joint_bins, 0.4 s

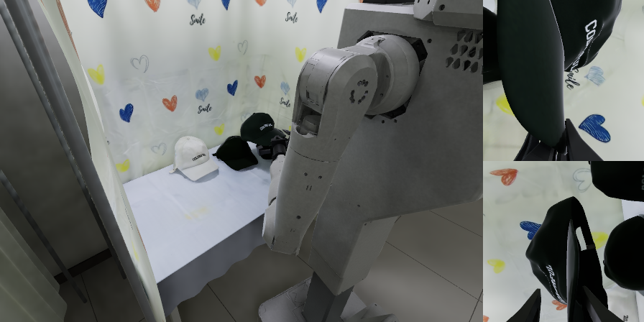R joints 10 -12 17 95 -117 7 13, 584 -128 198, 99 13 4, 0 29 -96, 36. L joints -1 11 -35 -88 108 -4 16, 563 -74 200, 88 -46 10, -1 19 98, 7. Torso joints -186. Base. Camera -349 600 826, 73 -38 -56, -46 -89 0

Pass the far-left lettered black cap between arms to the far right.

128 128 128 127 128 128 127 0 128 128 128 128 129 129 128 0 128 128 128 128
